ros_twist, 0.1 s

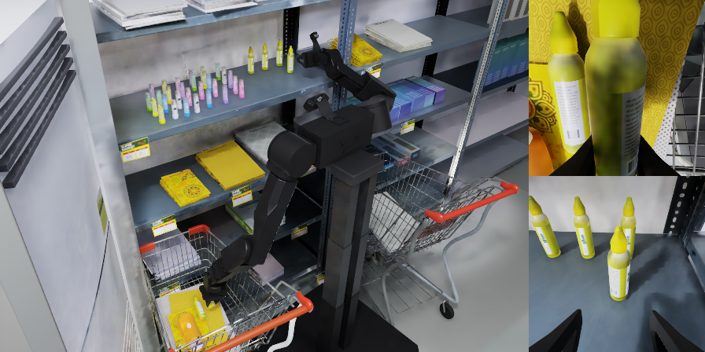R 496 -329 487, 95 -4 -31, -4 -100 -1, 54. L 232 414 -317, 14 12 -98, -27 -95 -15, 27. Camera -904 1084 1214, 63 -53 -56, -65 -76 0

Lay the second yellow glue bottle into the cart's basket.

right_twist: {linear: {x: 0.000, y: -0.003, z: 0.000}, angular: {x: 0.00, y: 0.00, z: 0.00}}
right_gripper: {position: 0.055}
left_twist: {linear: {x: 0.012, y: -0.001, z: 0.004}, angular: {x: 0.00, y: 0.00, z: 0.00}}
left_gripper: {position: 0.000}
